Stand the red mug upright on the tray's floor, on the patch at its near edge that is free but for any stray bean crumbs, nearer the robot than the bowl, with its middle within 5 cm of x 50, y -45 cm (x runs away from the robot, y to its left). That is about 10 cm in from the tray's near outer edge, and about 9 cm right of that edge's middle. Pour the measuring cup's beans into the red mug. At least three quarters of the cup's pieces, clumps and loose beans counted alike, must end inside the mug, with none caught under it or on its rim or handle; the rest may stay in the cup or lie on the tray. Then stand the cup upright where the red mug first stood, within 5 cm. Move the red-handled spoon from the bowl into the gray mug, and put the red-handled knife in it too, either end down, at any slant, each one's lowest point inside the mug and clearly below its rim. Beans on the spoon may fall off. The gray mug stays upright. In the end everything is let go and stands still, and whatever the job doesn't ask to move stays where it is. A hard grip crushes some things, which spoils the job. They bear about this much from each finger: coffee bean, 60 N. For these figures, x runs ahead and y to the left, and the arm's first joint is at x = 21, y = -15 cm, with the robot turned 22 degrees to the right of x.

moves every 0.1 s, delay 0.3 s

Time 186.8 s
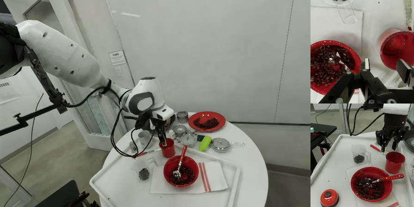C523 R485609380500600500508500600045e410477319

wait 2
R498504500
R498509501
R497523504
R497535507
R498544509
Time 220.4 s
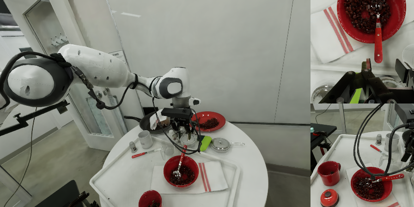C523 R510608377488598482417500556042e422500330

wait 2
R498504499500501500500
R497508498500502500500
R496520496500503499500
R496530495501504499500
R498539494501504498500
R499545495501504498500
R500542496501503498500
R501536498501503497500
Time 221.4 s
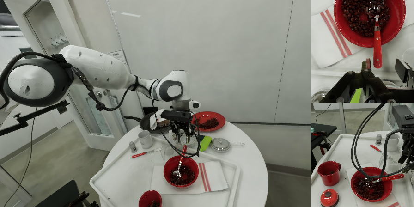C523 R508612375486597482418499557042e422501330

R503525500501502497500
R504517501502502497500
R505510503502502497500
R505506503502502497500
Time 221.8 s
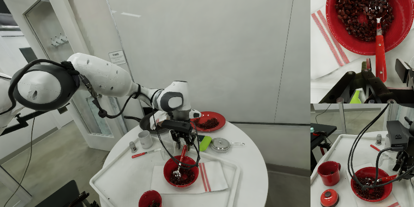C523 R506623373485597481419499558042e423504331

R505505503502502498500
R505505503501502498500
R505505503501502498500
R505505503501502498500
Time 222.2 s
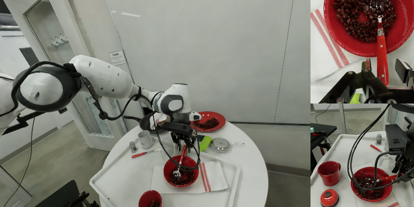C523 R506625373486597482419499559042e423505331

R505505503501502498500
R504504502
R502503502
R501502502
hold
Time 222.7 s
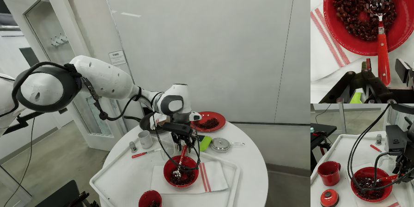C523 R507625373487598482420500560042e423505332

hold
hold
hold
hold
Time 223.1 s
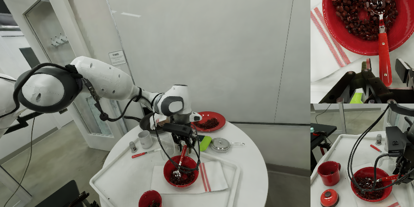C523 R507626373487598483420500560042e424506332

hold
hold
R500500499500499500460
R500500499500499500460
R500500499500499500461
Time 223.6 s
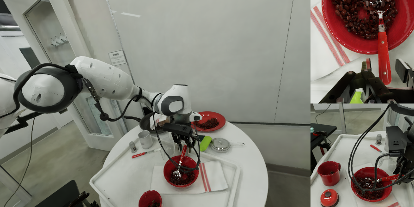C523 R508626374487598483420500560042e424506331

R500500499500499500470
R500500499500499500479
R500500499500499500482
R500500499500499500482
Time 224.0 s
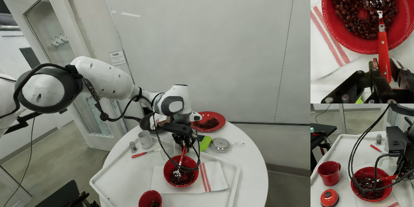C523 R508626374487598483420500560019e424506331

R500500499500499500482
hold
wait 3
R500496499501500499490
R500492499
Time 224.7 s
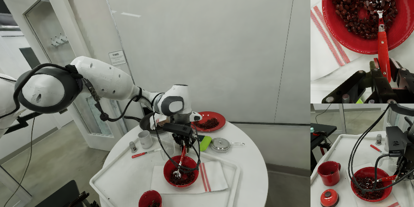C523 R508626374487598483420500560018e424506331

R500481497504502496490
R499471495507502495490
R498459491511506491490
R496450486514508490490
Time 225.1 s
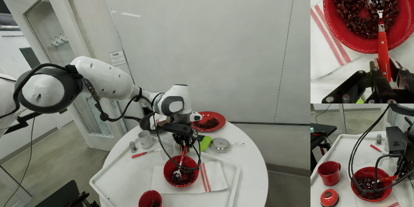C523 R509626374488598484420500560018e424505331

R493446480517513487490
R491446475520516485490
R488450471521519483490
R485454468521521482490
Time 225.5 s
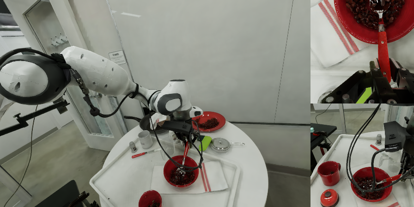C523 R514617373499600494422503563018e421496327

R479459468521521481490
R474463468520520480490
R470467469518518480490
R468469469516517480490
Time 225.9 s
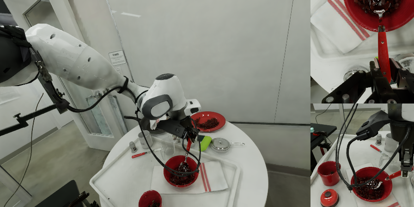C523 R517604368520597513434504575018e414480319

R469469472512513483490
R473469475509510486490
R475463486506502492490
R475458497503496495490
